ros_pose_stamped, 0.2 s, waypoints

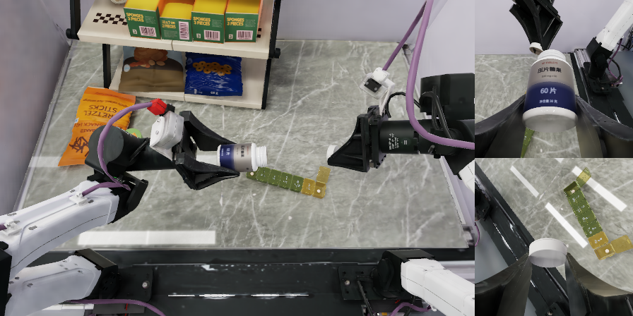R 220 -174 232, 33 77 -54, 62 -61 -49, 38. L 191 30 272, -3 -98 17, -100 3 1, 50. Camera -52 32 755, 45 -2 -89, -1 -100 2
right_pose: {position: {x: 0.2201, y: -0.1738, z: 0.2317}, orientation: {x: -0.846, y: -0.235, z: -0.299, w: 0.373}}
right_gripper: {position: 0.0376}
left_pose: {position: {x: 0.1911, y: 0.0304, z: 0.2719}, orientation: {x: 0.452, y: -0.459, z: 0.531, w: 0.551}}
left_gripper: {position: 0.0497}

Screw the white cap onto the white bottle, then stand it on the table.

right_pose: {position: {x: 0.2044, y: -0.1408, z: 0.2578}, orientation: {x: -0.780, y: -0.259, z: -0.346, w: 0.453}}
right_gripper: {position: 0.0000}
left_gripper: {position: 0.0082}
